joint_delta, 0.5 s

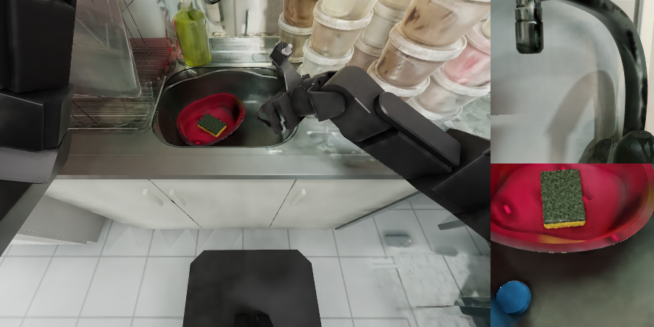R joints -40 31 53 -115 -48 -14 62, 544 -32 89, 50 57 -65, 75 -66 0, 78. L joints 57 -28 -27 110 31 29 -47, 670 201 434, 97 -15 21, -15 -99 0, 69. Torso joints 60. Base. Camera 219 25 398, 49 0 -87, -1 -100 0

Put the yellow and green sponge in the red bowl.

R511501481492500509507502 L500500500500500500500501
